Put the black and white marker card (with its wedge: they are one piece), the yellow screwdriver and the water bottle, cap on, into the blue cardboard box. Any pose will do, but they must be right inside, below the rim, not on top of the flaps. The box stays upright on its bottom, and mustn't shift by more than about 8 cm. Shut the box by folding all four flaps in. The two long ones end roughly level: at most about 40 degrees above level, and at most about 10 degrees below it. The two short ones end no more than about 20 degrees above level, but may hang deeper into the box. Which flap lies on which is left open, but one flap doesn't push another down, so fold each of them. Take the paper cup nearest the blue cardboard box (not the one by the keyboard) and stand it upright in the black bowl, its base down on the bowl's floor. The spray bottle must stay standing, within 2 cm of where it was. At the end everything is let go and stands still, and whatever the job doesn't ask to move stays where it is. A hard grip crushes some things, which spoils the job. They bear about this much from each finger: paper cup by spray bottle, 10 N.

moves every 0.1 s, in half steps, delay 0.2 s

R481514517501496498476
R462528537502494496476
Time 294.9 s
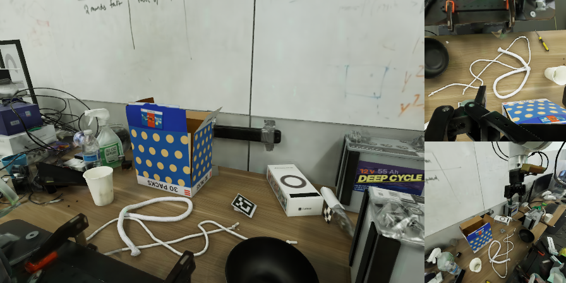C520 R475477368475596485414485548084e440403270

R459530540504494497479
R448538549504494497488
R443540555504494497500
R439544559504494497500
R451534548
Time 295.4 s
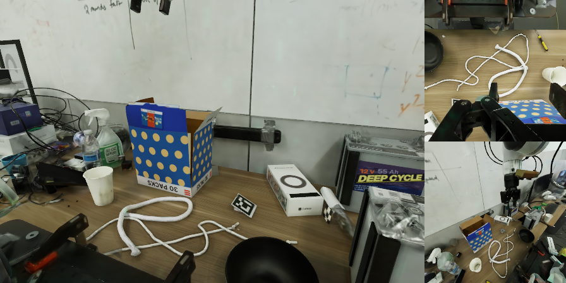C520 R470482373478596485411487543060e441403272

R450536549504498497500
R448536553505498498500
R440540560505496498500
R451532548
R448534549504496497500
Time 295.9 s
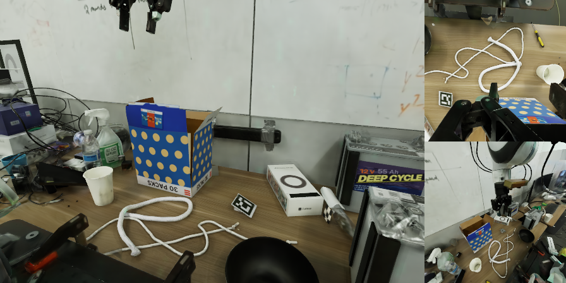C520 R460489382481597485408488538060e441403277

R446536554504496497500
R440540562504496497500
R452530550
R452532555504496497500
R452530559504496497500
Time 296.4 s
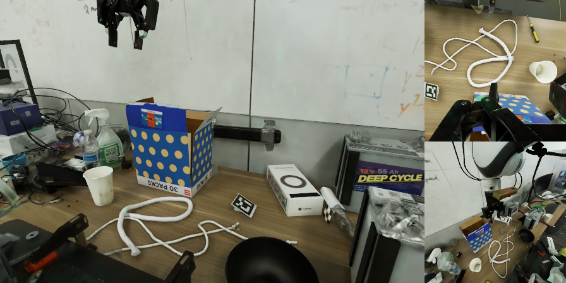C520 R450497391484598486406489532060e442403283

R444534566504494495500
R456526556502496496500
R455530558503496495500
R455532563503496495500
R450536569503494493500
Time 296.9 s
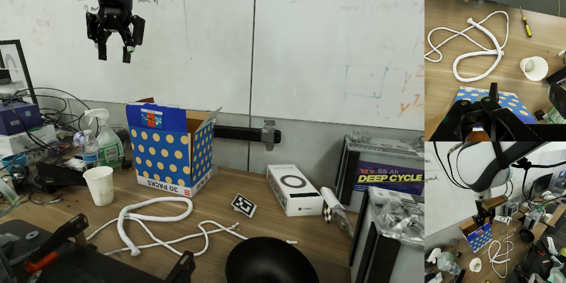C520 R440504399485598488404489527060e443404291

R459528558503496495500
R458530560503494495500
R456532565503494493500
R449538571505494494500
R457530559503496495500
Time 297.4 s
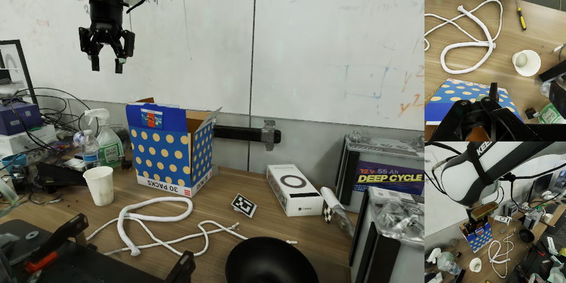C520 R431510408488599489403490522060e444406300

R454532560503496495500
R454534564504494495500
R446538572505494494500
R457530559504496495500
R453532562504496495500
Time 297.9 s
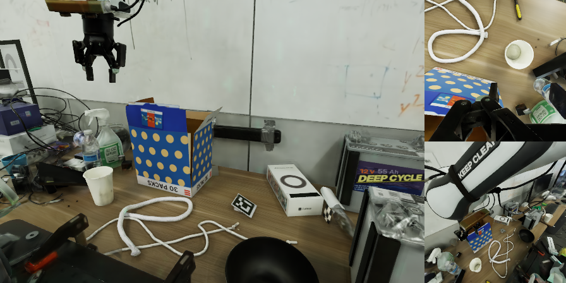C520 R422517417491599491402492516060e444409310

R452534568504494495500
R445538574505494494500
R455530563504496495500
R452534564504496495500
R450536567504494495500
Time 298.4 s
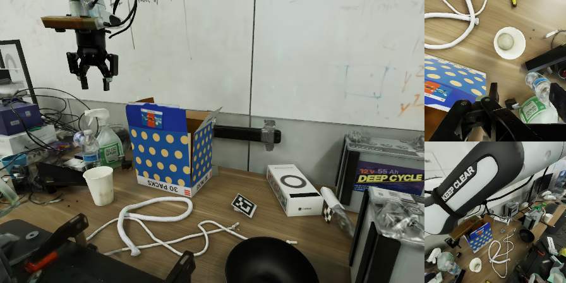C520 R413524425493599493401494511060e443414320

R444538575505494494500
R455532563504496495500
R451534565504496495500
R450536569506496496500
R443540577506494496500
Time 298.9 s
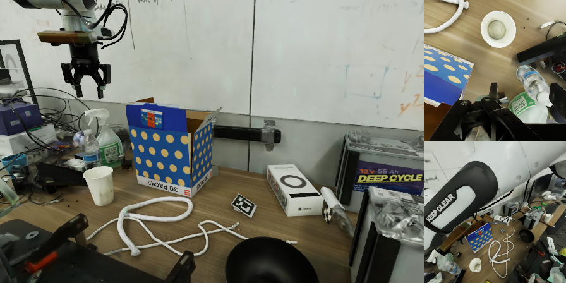C520 R403531434495600494400496505060e441421330

R456532565506496496500
R455536567506496496500
R454540569505496494500
R452540573507496494500
R458536564505496494500
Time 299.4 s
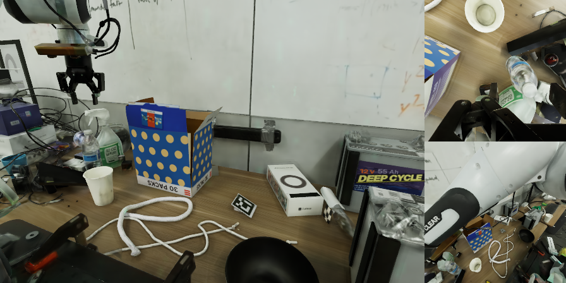C520 R394537443496600496400496499060e437430339

R469540552503498493500
R483540541503500495500
R492538531503502495500
R498534528503502495500
R498528528503502495500
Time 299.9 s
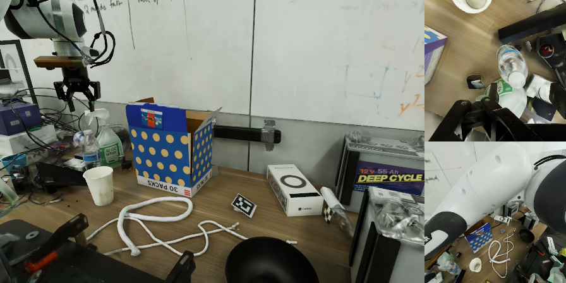C520 R386545450497600498400497495060e433439346

R496522527504502495500
R495518524504502495500
R496516522504502495500
R498516523504502495500
R498516523504502495500
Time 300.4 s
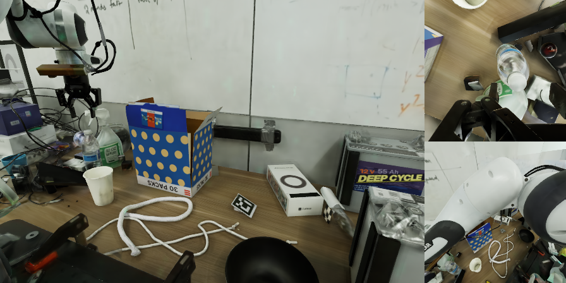C520 R385551452498600498400498495060e432444348

R499512521504502495500
R500508518504502495500
R503502517504504495500
R503500517504504495500
R503498517504504495500
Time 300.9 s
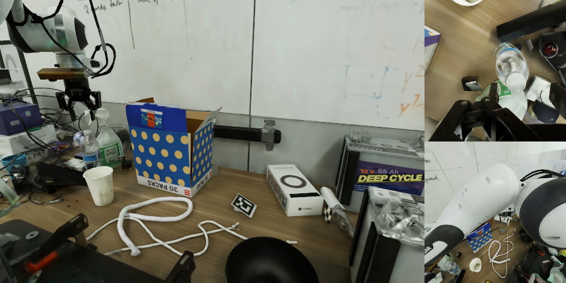C520 R384553452498600498400498494060e431446349

R504498515504502495500
R501500512
R500500509
R500502504
hold
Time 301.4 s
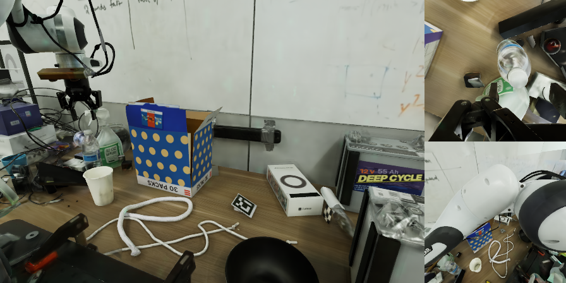C520 R385553454500600500400500495060e430446349

hold
hold
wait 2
R499524502
R498552504
R498566504
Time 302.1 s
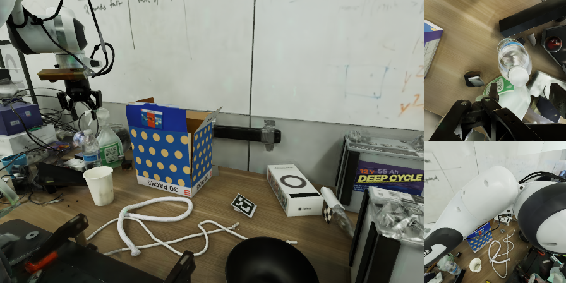C520 R385553455500600500400500495060e430447350

R498568504
R496554505
R496536505
R497520505
R497510505
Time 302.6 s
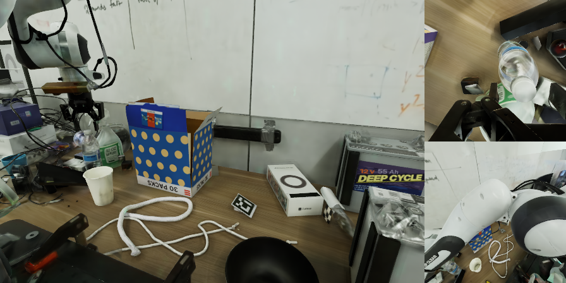C520 R385564454500600499400500495060e429452352

R498506504
R498506504
R499504502500502500460
R499504502500502500460
R499502502500500500460
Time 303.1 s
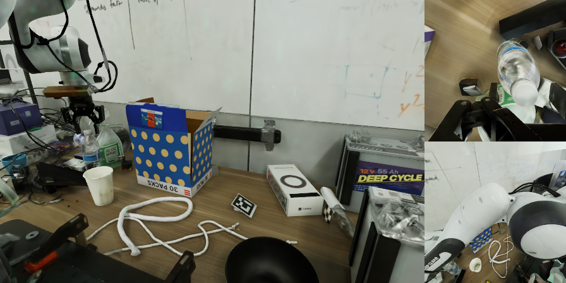C520 R384566455500600500400500495059e429454353

R499502502500500500460
R499500502500500500460
R500500500500500500469
R500500500500500500470
R500500500500500500470
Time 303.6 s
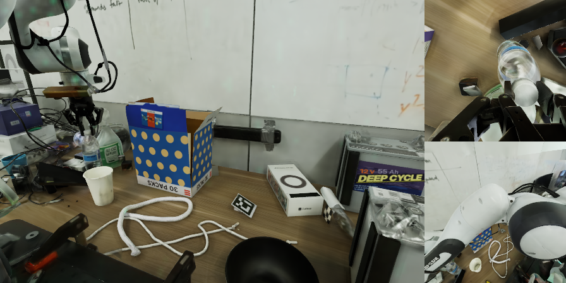C520 R384567455500600500400500495029e429454353

R500500500500500500470
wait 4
R503466499
R505430498
R516384494500494500490
R529348485498490499490
R544330477496482500490
R556326467495478502490
R562332458492474503490
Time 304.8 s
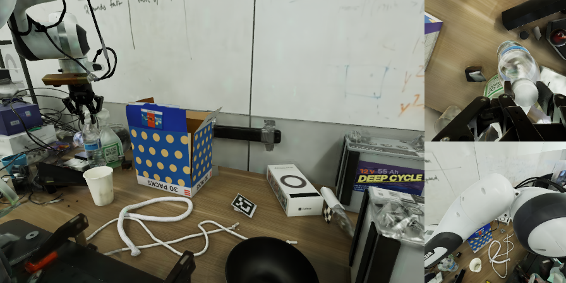C520 R386553458501600503400501494029e430449350

R563340452492472503490
R559346450491472505490
R557350450491472505490
R554350451492472503490
R555348455494470504490
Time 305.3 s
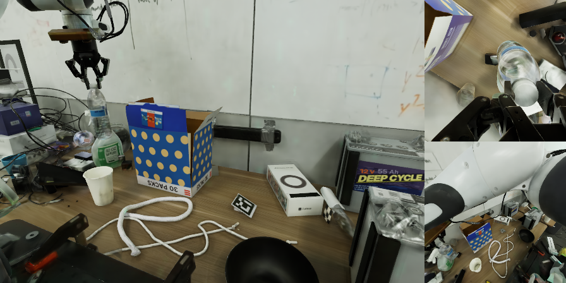C520 R397522458501600503402502482029e435435343

R556350460494470504490
R560350462494470504490
R580368463493468506490
R595384463495468506490
R600420466495470506490
